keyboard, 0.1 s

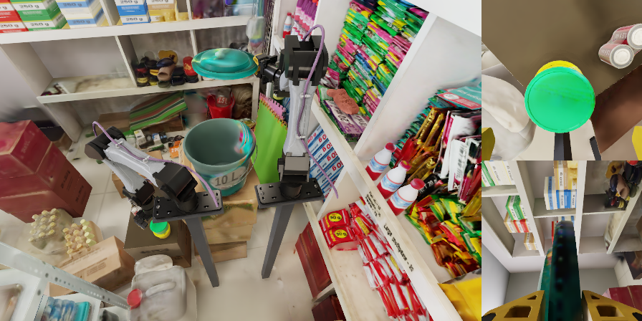R 62 449 920, -62 1 78, -4 100 -5, 21. L -409 975 498, -14 98 11, 51 -2 86, 93. Camera 638, 0 76 65, 100 0 0

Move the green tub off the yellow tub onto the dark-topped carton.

R> x21 L> f3
